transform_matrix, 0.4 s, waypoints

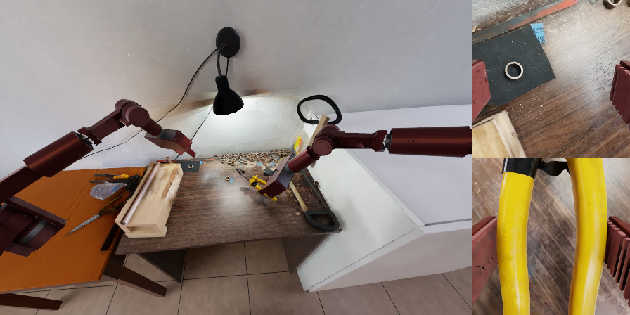R 653 -113 59, 21 41 -89, 83 -55 -6, 53. L 799 226 126, 31 -33 -89, -42 -89 19, 64. Base. Camera 258 -2 605, 72 1 -69, -1 -100 -2
right matrix: 0.515 0.831 0.208 0.653 0.728 -0.553 0.405 -0.113 0.452 -0.057 -0.890 0.059; gripper: 0.053
left matrix: 0.853 -0.421 0.308 0.799 -0.318 -0.887 -0.334 0.226 0.414 0.187 -0.891 0.126; gripper: 0.064
base: 0.000 0.000 0.000

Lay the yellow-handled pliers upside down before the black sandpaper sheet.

right matrix: 0.667 0.685 0.291 0.648 0.432 -0.675 0.598 -0.044 0.606 -0.273 -0.747 0.085; gripper: 0.012
left matrix: 0.852 -0.422 0.309 0.799 -0.319 -0.887 -0.334 0.226 0.415 0.186 -0.891 0.126
